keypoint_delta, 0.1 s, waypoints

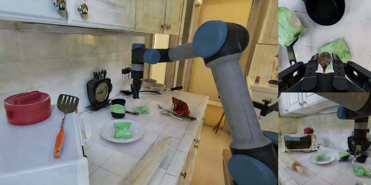R 2 350 1023, 1 100 0, 34 0 94, 27. Camera 461, 2 31 95, 100 -6 0

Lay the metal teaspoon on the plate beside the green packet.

R430500389515500526485500478
